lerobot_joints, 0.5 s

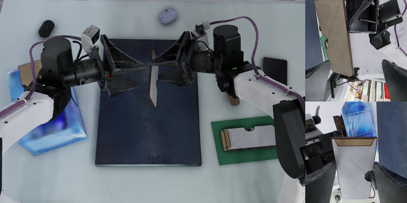R joints 19 116 70 16 -51 71, 404 -7 146, 27 91 -31, -17 -28 -95, 62. L joints -15 98 52 25 50 -73, 359 51 197, 38 -90 -22, 5 -21 98, 84. Camera -4 2 880, 39 1 -92, 2 -100 0
{"right_j1.pos": 18.8, "right_j2.pos": 116.0, "right_j3.pos": 70.5, "right_j4.pos": 15.5, "right_j5.pos": -51.3, "right_j6.pos": 70.8, "right_grip.pos": 72, "left_j1.pos": -15.2, "left_j2.pos": 97.7, "left_j3.pos": 52.5, "left_j4.pos": 24.8, "left_j5.pos": 50.5, "left_j6.pos": -72.5, "left_grip.pos": 98}

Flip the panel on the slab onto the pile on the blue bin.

{"right_j1.pos": 18.7, "right_j2.pos": 114.6, "right_j3.pos": 64.3, "right_j4.pos": 47.6, "right_j5.pos": -55.5, "right_j6.pos": 90.1, "right_grip.pos": 59, "left_j1.pos": -15.9, "left_j2.pos": 101.0, "left_j3.pos": 45.3, "left_j4.pos": 53.4, "left_j5.pos": 53.3, "left_j6.pos": -89.5, "left_grip.pos": 98}
